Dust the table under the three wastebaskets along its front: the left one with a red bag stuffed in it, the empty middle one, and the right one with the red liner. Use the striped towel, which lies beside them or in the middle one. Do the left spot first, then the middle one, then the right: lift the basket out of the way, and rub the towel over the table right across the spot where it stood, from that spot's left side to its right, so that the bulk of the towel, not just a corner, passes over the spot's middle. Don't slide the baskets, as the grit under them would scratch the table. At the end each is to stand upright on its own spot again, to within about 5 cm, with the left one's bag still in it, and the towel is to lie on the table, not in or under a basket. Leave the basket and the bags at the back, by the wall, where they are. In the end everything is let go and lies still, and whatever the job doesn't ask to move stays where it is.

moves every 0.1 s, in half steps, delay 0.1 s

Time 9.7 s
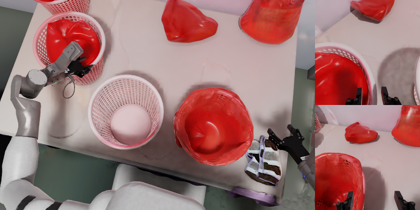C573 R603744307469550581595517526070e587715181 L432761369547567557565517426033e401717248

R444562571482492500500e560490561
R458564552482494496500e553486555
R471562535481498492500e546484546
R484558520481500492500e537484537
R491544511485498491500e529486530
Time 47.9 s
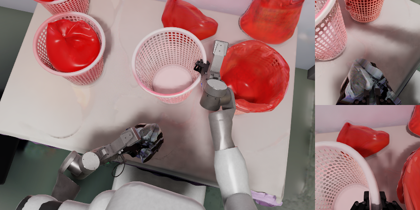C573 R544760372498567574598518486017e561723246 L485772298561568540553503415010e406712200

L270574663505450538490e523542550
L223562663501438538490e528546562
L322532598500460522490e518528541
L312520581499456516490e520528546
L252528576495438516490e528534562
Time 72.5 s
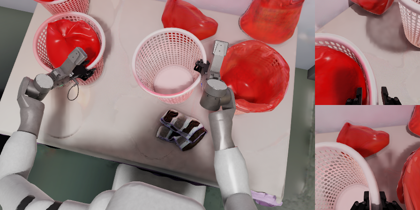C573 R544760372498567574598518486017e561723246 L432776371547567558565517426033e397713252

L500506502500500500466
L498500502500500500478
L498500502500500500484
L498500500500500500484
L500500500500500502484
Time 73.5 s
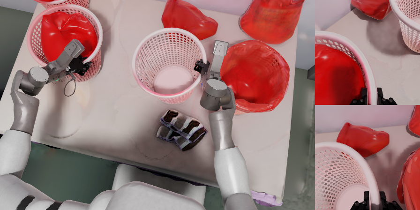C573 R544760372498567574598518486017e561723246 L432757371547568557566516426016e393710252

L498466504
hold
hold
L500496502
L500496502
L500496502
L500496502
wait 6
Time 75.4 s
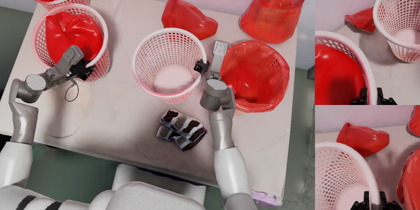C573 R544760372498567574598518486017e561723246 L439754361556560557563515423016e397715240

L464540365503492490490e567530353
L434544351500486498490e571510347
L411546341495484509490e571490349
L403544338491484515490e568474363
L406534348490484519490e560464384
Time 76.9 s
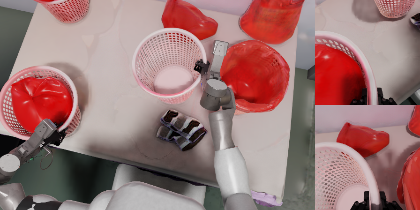C573 R544760372498567574598518486017e561723246 L414767306542567561571518432016e421714191

hold
L500512500
L500524500
L500532500e474488498
L502532502e470486499
L501536494
L502532496
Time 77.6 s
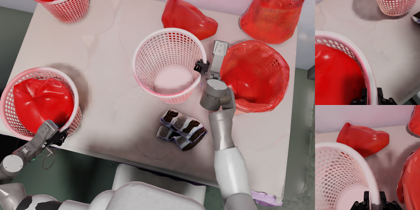C573 R544760372498567574598518486017e561723246 L414774306542567562571518432016e419712191

L498518500498502500519
L500504502500502500519
L500502500500500500516
hold
L500504498
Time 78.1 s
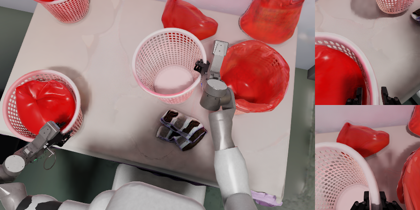C573 R544760372498567574598518486017e561723246 L414776306542567562571518432033e419712191

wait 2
L499456486
L500408476
L511392493511504493508
L527402514520506482508e486476481
L543422530520504480534e483486493
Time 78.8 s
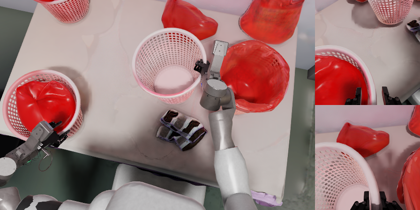C573 R544760372498567574598518486017e561723246 L416759305547561564571517432038e419709187

L553438535517504486530
L540464524509504493519
L515486511
hold
hold
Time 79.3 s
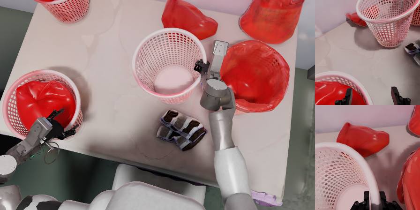C573 R544760372498567574598518486017e562723246 L424749310553551568571517432068e417709187

R488494501500496500490e504498502
R460482500506488501490e518498500
R421470493510476503490e538496499
R387472474510466505490e556492499
R366490444507458507490e566488496
R366516412501456506490e572484494
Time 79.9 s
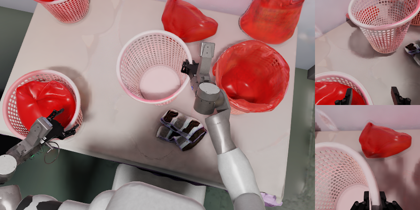C573 R522756367478562575597524509017e571721246 L424749310553551568571517432068e417709187

R379542386493458507490e570482492
R405556378486464505490e562482492
R436554391484474505490e548484494
R466536429490484503490e530488495
R487514471498494500490e514494499
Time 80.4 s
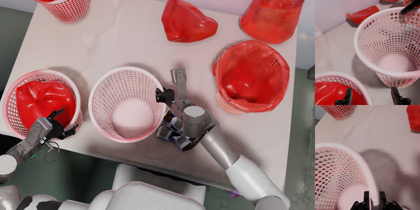C573 R501767343456566561590531531017e583718244 L424749310553551568571517432068e417709188

R497500494
hold
hold
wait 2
R500512502
R500524500
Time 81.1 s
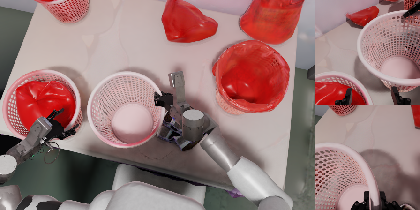C573 R500768341455566560589531532017e585717244 L424749310553551568571517432068e417709188

R500534500
R496532496
R496534496
R496532496
R498520496498500500532
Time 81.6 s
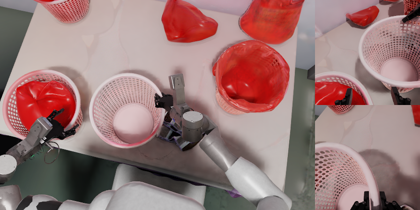C573 R501774341456566561590531532017e584718244 L424749310553551568571518432068e417709188

R497510494498500500532
R497510494498498500527
R497508494498498500508
R500508496
R502506498
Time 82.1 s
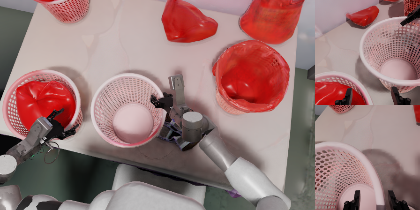C573 R500775341455566560589532532048e584718244 L424749310553551568571518432068e417709188

R500506498
R506474495
R509440493
R516418499
R518416500
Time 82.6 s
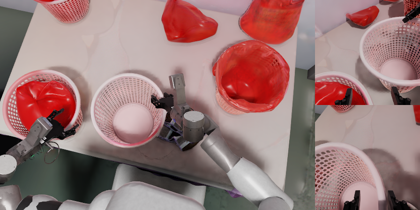C573 R501767339455567559589532532048e586717243 L424749310553551568571518432068e417709188

R512448503
R507478505
R504498502
R504498502
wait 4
R523510492499498492500e511496493
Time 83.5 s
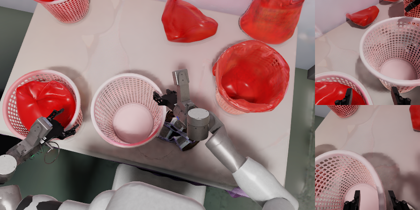C573 R503761339455566560589532532048e591715242 L424749310553551568571518432068e417709188

R582538471496488474500e542486478
R654564444488480457500e575470459
R700576422479478448500e590456446
R699562418477484450500e580454447
R641536439483492465500e553466461
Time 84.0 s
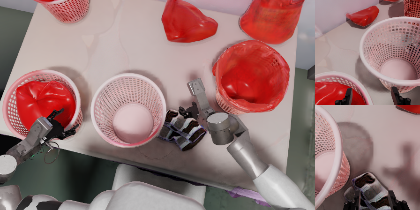C573 R534773327471583546590508543048e601710236 L424749310553551568571518432068e417709188

R560514471493496485500e522484482
R509504491
R496502496
R498502496
R498502496
R498502496
R500502496
hold
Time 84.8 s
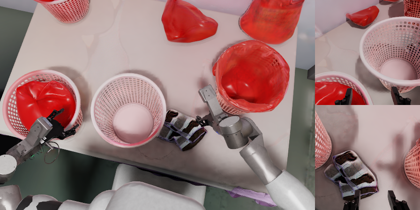C573 R546775322479589541589500546048e607706232 L424749310553551568571518432068e417709188

hold
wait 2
R497508506500502500500e492508501
R494532523502508500500e470528505
R485564537500514500500e438552508
R473596533498520500500e410570506
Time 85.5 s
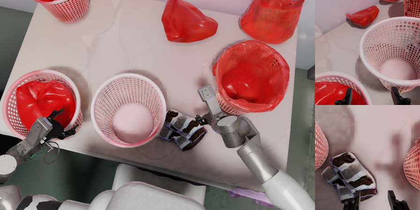C573 R546780325481588543590498543048e602710232 L424749310553551568571518432068e417709188

R457622514492524501500e386576500
R442642483486522499500e371572492
R429648452480520500500e366560486
R419636427476516500500e374544481
R425608424478510500500e398528481
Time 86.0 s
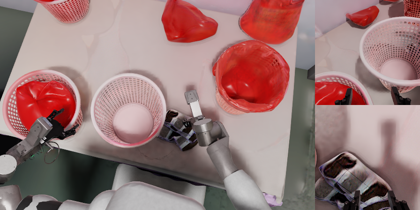C573 R535810324491592538596498527048e577725231 L424749310553551568571518432068e417709188

R447566447486506501500e435514488
R476528474494502503500e473506492
R493506495
hold
hold
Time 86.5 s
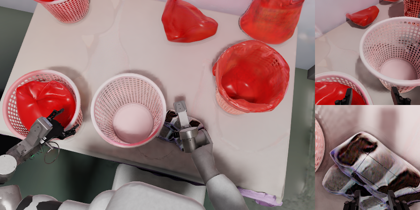C573 R527822315492595530597500524048e564729228 L424749310553551568571518432068e417709188

hold
R498502502500502500487
R500506502500502500487
R500508500500500500491
R502508502
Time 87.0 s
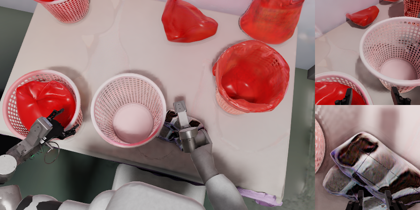C573 R527822315492595530597501524036e564729229 L424749310553551568571518432068e417709188

R500508502
R500508502
R498506502
R498506504e507496513
R498506504e507496515
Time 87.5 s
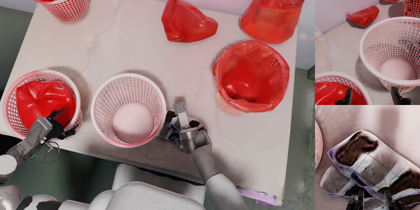C573 R526825315491595530597502524035e564728229 L424749310553551568571518432068e417709188

R506508503
R508510501
R506510499
R500500500
R500500500
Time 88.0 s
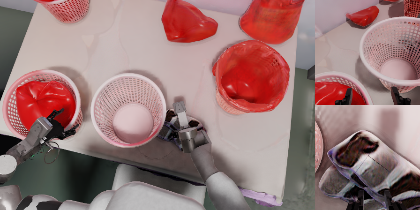C573 R526826315492595531597501524035e564728231 L424749310553551568571518432068e417709188

hold
hold
R500502500500500502465
R500502500500500502464
R502502496500500500476
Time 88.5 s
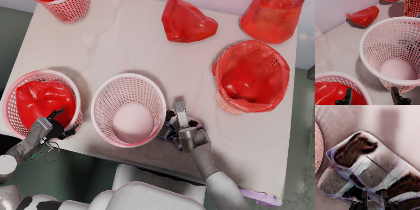C573 R526825316491595531597501524012e564728231 L424749310553551568571518432068e417709188

R504502498500500498488
R502502498500500500488
R502500498500500500488
hold
hold
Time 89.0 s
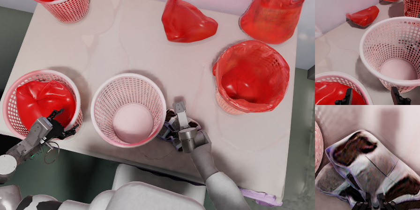C573 R526826315491595531597501524012e564728231 L424749310553551568571518432068e417709188

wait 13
R502500500
R506502499
R516504499
R524504496500502500490
R532504493
R531504491502504500490
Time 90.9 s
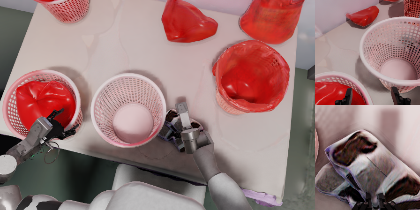C573 R529826315492595531597501524012e566728230 L424749310553551568571518432068e417709188

R531504491
R531506489
R533506489500504500490
R529506491
R529506491
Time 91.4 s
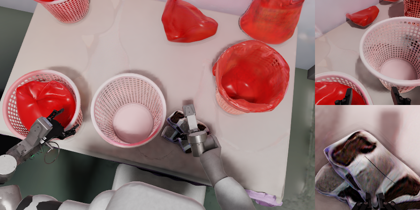C573 R537826313492594533598501521012e571728227 L424749310553551568571518432068e417709188

R531506491500502500490
R537506489502504500490
R537506487
R535508487
R535508487500504498490
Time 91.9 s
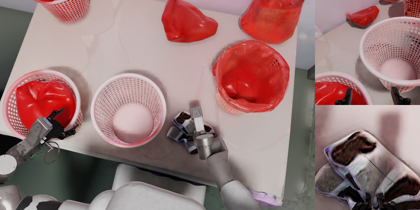C573 R543827312492594534598501519012e574727224 L424749310553551568571518432068e417709188

R537508487
R533508487
R535508487498502498490
R537506487500504498490
R539508486
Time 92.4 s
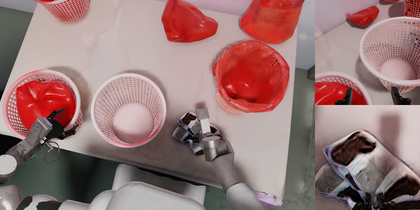C573 R549827311493593536598501517012e578727222 L424749310553551568571518432068e417709188

R537508487498504500490
R539508486
R541508486500504498490
R539508486
R533508485
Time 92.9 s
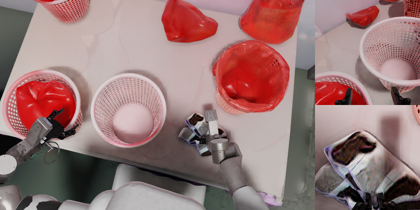C573 R557827310493593537599501515011e581726220 L424749310553551568571518432068e417709188

R535508485498502498490
R535508485500504498490
R537508485
R537508485
R539508484498504498490
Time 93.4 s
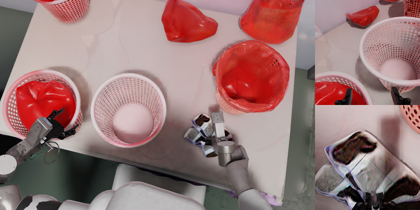C573 R563827309494592538599501513011e584725218 L424749310553551568571518432068e417709188

R541508484
R539508484500504498490
R535508485
R531508485
R533508485498502500490
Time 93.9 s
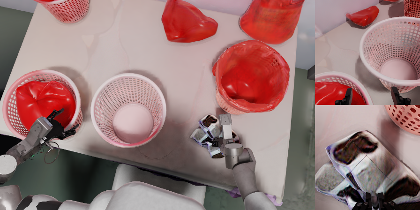C573 R571827308495592539599500511011e588723216 L424749310553551568571518432068e417709188

R539508484
R541508484498504498490
R539508484
R537508485500504498490
R539508486
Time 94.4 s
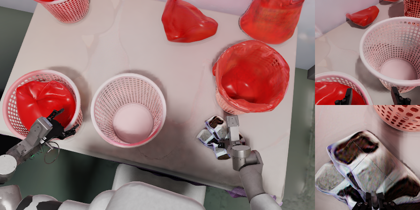C573 R578827306496591540600501508011e591722214 L424749310553551568571518432068e417709188

R533510485498504500490
R533508485
R537508485498504498490
R539510484
R537510485500504498490
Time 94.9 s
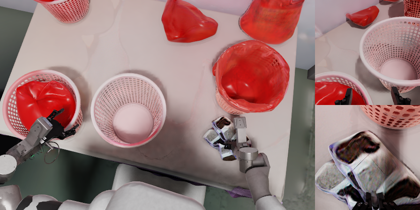C573 R585827305496591541600501506011e593720213 L424749310553551568571518432068e417709188

R539508484
R540508480
R539508482498504498490
R533510485
R531510485
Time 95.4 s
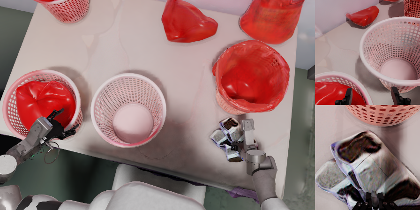C573 R592827304498591542600501504010e595719212 L424749310553551568571518432068e417709188

R535508485498504500490
R545508482
R543508482498504498490
R539508482
R537508483500504498490
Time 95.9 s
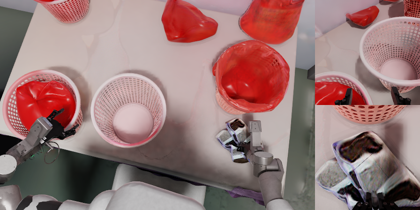C573 R599828303498590543600501502010e597718212 L424749310553551568571518432068e417709188

R539508482
R533510483
R533508485498504498490
R537508485
R541508482
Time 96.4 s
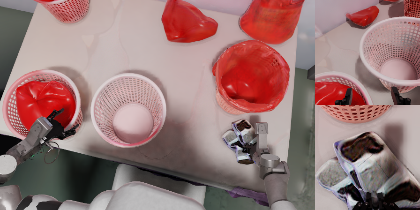C573 R605828302499590545600501500010e599717212 L424749310553551568571518432068e417709188

R541508482498504498491
R541506482
R541506482498504498491
R539506484
R533508487498504498491
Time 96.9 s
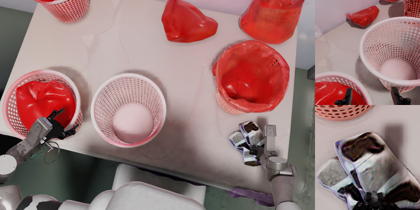C573 R613828300500589545600501498010e600715212 L424749310553551568571518432068e417709188

R521506488498504498526
R511506489498502498526
R507506489498500498522
R501510488498500500509
R501510486496500500505
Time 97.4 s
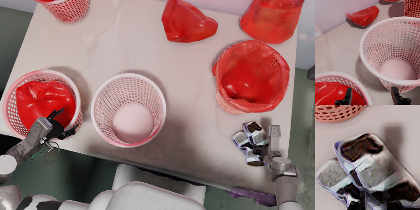C573 R616827301501589546600501496030e601715212 L424749310553551568571518432068e417709188

R503510486
R501512486
R503512486
R503468484
R503426484
R508394497
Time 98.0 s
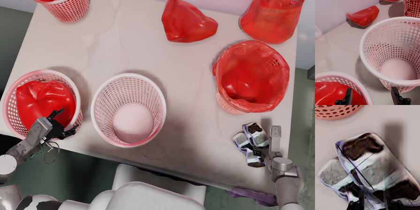C573 R616821298501590543600501496034e604712208 L424749310553551568571518432068e417709188

R511384507
R521380508500500498500
R527382514
R528408518
R523432514
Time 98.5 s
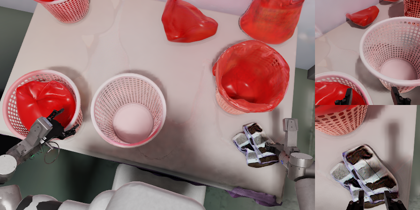C573 R621794300502590543600500495034e613700200 L424749310553551568571518432068e417709188

R519444510500502500500
R519442512
R521442514
R523442514
R521444514
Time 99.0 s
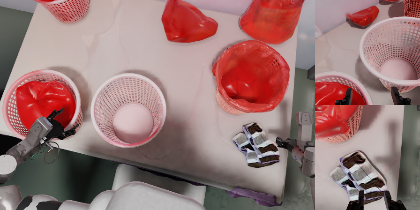C573 R626781302502591542600500494034e618694200 L424749310553551568571518432068e417709188

R524444516
R513466511
R505488510
R497500506
R497502506
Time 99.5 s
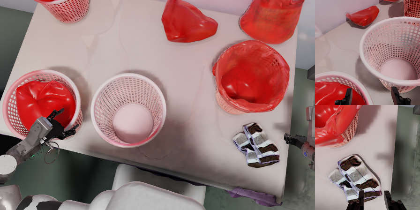C573 R629774304503591542600500494034e620690200 L424749310553551568571518432068e417709188

R500500500
hold
hold
R498498504
R498498504
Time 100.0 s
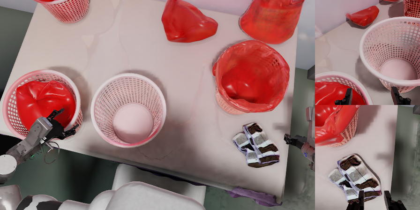C573 R630775303503591542600500494034e619690200 L424749310553551568571518432068e417709188

hold
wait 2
R502496522506504499500e495516507
R509484574522518500500e478548522
R512466633539534505500e458582546
R501450671549542510500e440598574
